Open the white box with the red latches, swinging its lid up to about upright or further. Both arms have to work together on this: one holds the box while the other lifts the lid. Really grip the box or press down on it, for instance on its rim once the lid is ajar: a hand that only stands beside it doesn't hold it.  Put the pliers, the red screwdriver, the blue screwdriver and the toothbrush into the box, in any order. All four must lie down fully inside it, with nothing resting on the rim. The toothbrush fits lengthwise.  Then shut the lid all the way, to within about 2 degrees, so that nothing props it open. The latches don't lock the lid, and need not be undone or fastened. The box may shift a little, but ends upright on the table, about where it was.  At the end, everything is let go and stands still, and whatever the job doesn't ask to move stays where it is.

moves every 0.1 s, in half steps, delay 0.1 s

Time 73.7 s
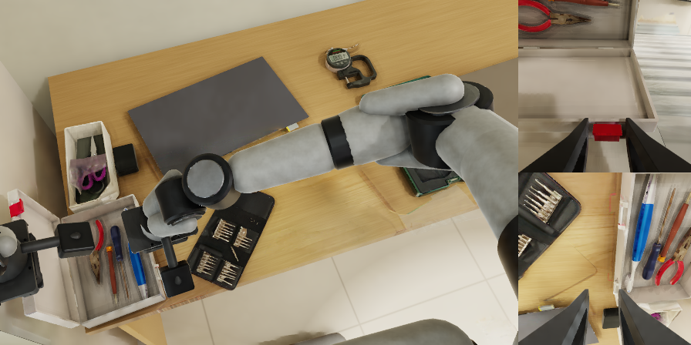C562 R459681321482597517408489463024e553601322 L416663294490599496537500407030e428563222

R580438558
R579436555
R577436555
R575436554
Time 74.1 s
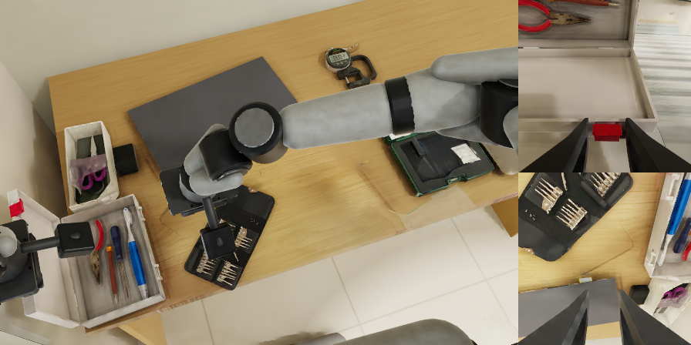C562 R477668332483597517408490463024e569588320 L416663294490599496537500407030e428563222

R575436553
R564448541
R549458533
R525478515
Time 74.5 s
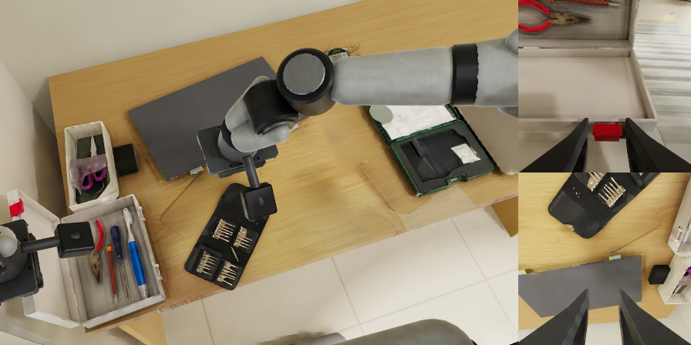C562 R489658341483597518407491464024e579580317 L416663294490599496537500407030e428563222

R507490504
R499496498
R499496498
R499496498
R499496498
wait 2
